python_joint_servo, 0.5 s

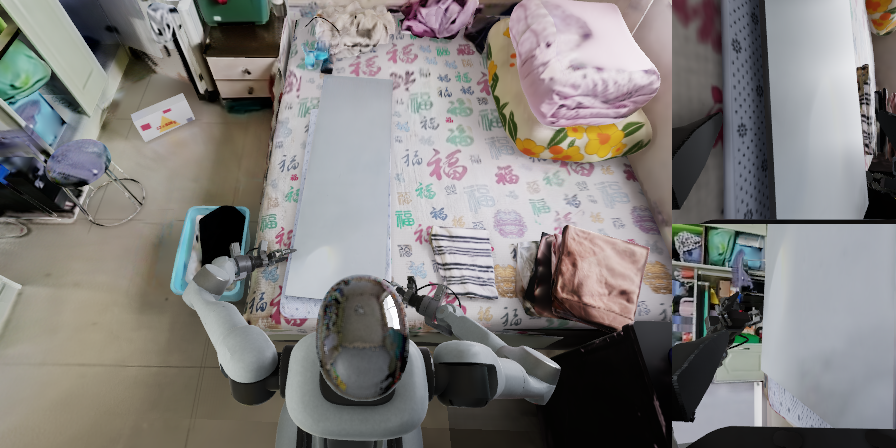R joints -54 42 -25 75 105 -15 -34, 403 -107 241, 51 81 -29, -2 -33 -94, 98. L joints 7 -55 103 -32 -143 18 64, 537 245 212, 43 -82 -39, -5 -45 89, 98. Camera -112 26 1620, 49 3 -87, 3 -100 -1
right.servo_j([-0.947, 0.739, -0.436, 1.313, 1.835, -0.256, -0.593])
right.gripper.move(0.098)
left.servo_j([0.125, -0.959, 1.800, -0.551, -2.501, 0.313, 1.110])
left.gripper.move(0.098)

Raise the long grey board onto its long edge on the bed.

right.servo_j([-0.982, 0.780, -0.440, 1.380, 1.842, -0.190, -0.517])
